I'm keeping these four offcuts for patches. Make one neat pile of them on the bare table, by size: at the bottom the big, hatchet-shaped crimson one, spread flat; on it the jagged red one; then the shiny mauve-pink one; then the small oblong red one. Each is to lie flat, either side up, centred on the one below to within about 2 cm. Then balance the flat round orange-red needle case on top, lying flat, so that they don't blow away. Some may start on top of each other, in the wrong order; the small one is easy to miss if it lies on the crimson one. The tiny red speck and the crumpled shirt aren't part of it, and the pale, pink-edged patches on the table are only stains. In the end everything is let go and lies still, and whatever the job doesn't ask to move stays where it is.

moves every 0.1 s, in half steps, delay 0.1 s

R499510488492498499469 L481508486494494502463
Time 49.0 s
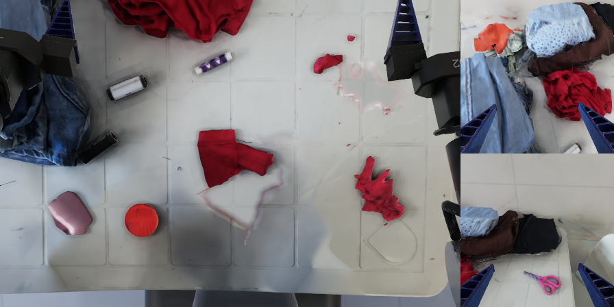C594 R554645286487528595599499514103e576635156 L441649283511561578599501486103e430640176

R498520476486498497469 L462518475486488501463
R498524468482498497482 L453524460482484503478e455490490
R497526464480496496500 L455528454482484503500e445488486
R497524466482496497500 L464532451482486503500
R497526466480496496500 L470534448480486500500
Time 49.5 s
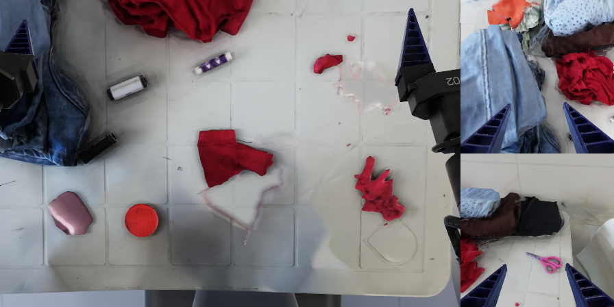C594 R554651278485542589599499517073e579633155 L431655273500573569600501499067e424639174

R497528462478496496500e524490502 L472534444480484500500e467490481
R497524466480496494500 L474534444482484501500e460486479
R495526465480496494500 L482536442480486500500
R493526463480496496500 L487538439480484498500
R495524463482496497500 L488536443480484498500e484492479
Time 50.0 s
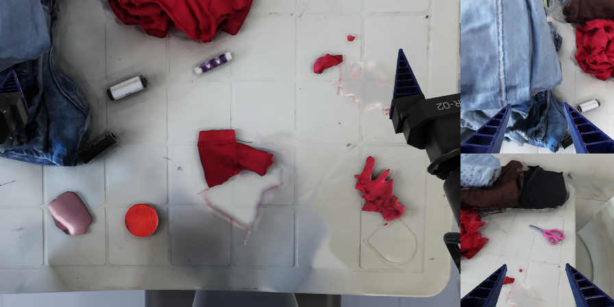C594 R553659267485561578598498520073e584632156 L425665256490585552599502515067e419637169

R495526465480496494500 L490538441480484496500e475490480
R495528463478496494500 L493540439480486496500
R495524465480494494500 L495540437480486496500
R497526466482496495500 L499538440480484496500
R497526466480496494500 L503540440480484494500e488492479
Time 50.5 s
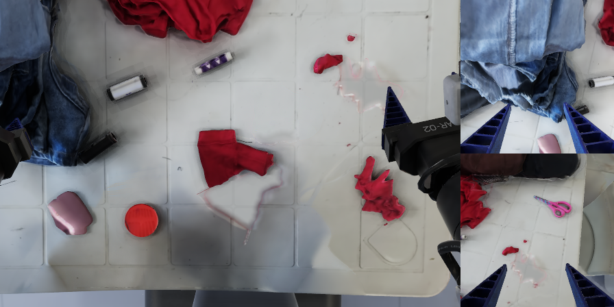C594 R552667258486575564597498524073e586631159 L423675241487593535595502530067e417636164

R496524468482496495500 L504538444482486495500e477488480
R497512482490498497500 L501524464488492497500
R497512484490498497500 L506518470490494497500
R497514482490498497500 L506520470490492497500
R497514484490498497500 L506520470490494497500
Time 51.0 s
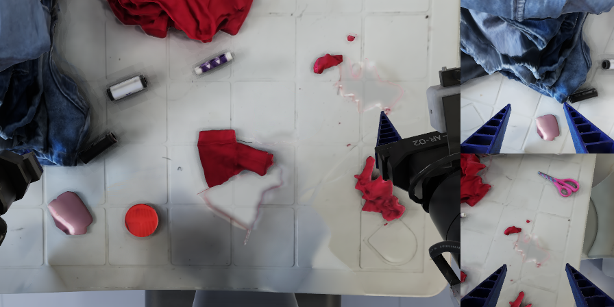C594 R552671252487582556596497526073e586631161 L424681232488596524593502538067e415634161

R499512486492498497500 L504516474492496497500
R499508490494498500500 L504512480494496498500
R499508490 L505512484494496498500e474486500
R500506494496500498500 L505510486494498498500e466484501
R501506492e513494509 L501508488496498500500
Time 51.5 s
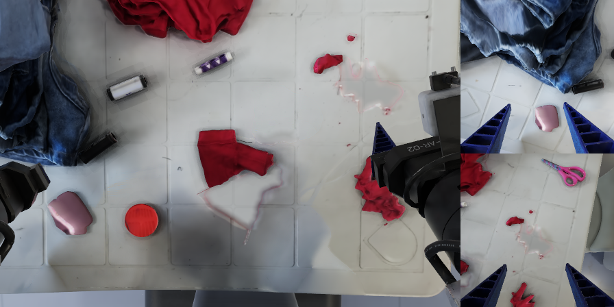C594 R552673250488585552596497527073e587631162 L425684228489597519591503541067e412633160

R498504494496498500500e515494509 L503506490
R498504494 L503506488496498500500e476486500
R500504496498500498500 L503506490e467482506
R502504498 L500504498
hold
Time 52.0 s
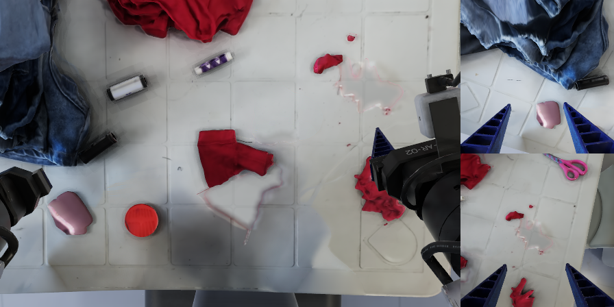C594 R552674248488586550596497528073e588631164 L425685226489598517591503542067e408630160

hold
hold
R498518476484496497500 L509510483494494496500
R496538450471494492500 L518522469490490493500
R497528464481496492500 L514518473492492495500e486490499
R495530463481496492500e514494525 L514518473490492495500e476486502
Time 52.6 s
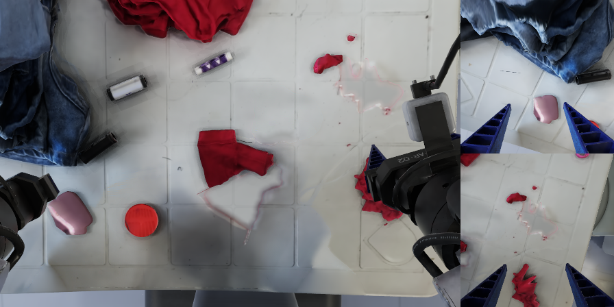C594 R551679242490592538595497531073e588631168 L428688222491599512588502547067e408630159

R496540450473496490500e517492537 L515522467488492495500
R499530462479494492500 L514516477492494497500
R499526466481494492500 L518514479492494497500
R501530464479496490500 L521514482492494495500e479488510
R495530465481496492500e515488533 L521514484494494496500e469482516
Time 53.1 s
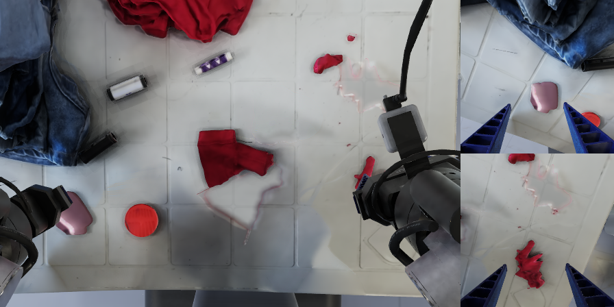C594 R550688230497599516594497535073e590630174 L433692215495600504585502553067e406629159

R498518478488498497500e530480532 L509508491
R503514484490496495500 L511506491496498498500
R499516484490498495500 L511506491e483490513
R497516484490498495500e514488525 L511508491496498498500e475484518
R499514486492498497500e524480530 L506506494496500498500
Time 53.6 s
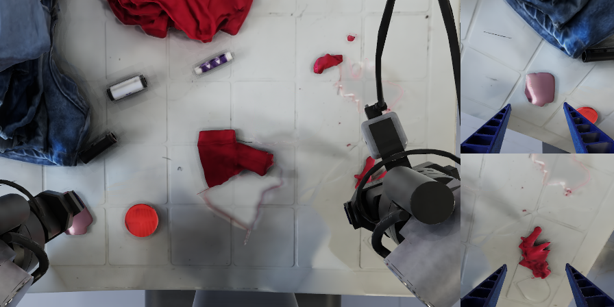C594 R550692226500600507593497536073e592629180 L436694213496600501584503555067e401626162

R503510490494496498500 L506504496
R503508490494498498500 L506504496498498500500
R501508492e514484525 L506504494e476482520
R499508492496498498500e520478532 L506504496498498498500e468476524
R503508492494498496500 L504502496
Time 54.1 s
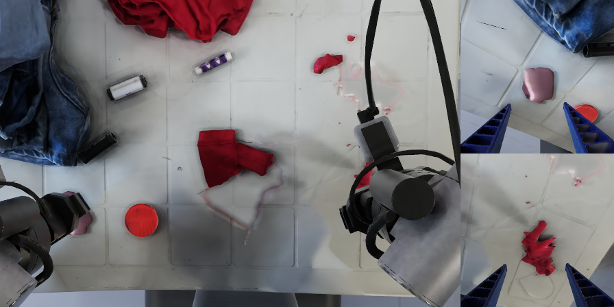C594 R550694224502600503592497538073e596625185 L437695212498600499583503556067e398624164

R500506494 L504502498
Re509488515
Re511488513 Le489492511
Le489492511
hold
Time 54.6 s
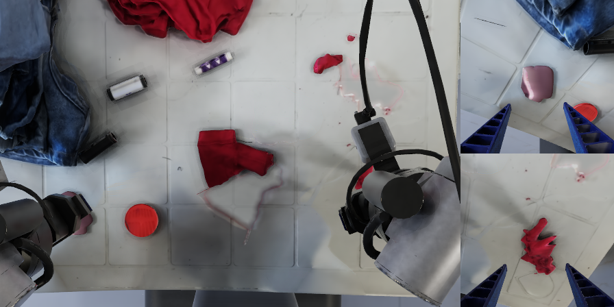C594 R550695223503600502592497538073e597623188 L437696211498600498583503556067e396622166

hold
hold
hold
hold
hold
